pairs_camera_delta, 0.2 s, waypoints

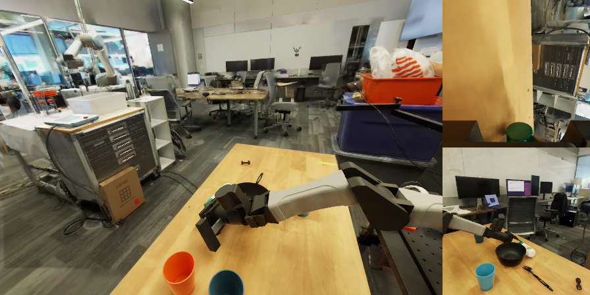R -37 225 670, -68 26 68, -45 -88 -12, 32. Camera 519, -6 -90 -43

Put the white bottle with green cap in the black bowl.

position x=-12 y=-23 z=-16 rotation rx=+1.3 ry=-1.8 rz=+2.5 grip=-10
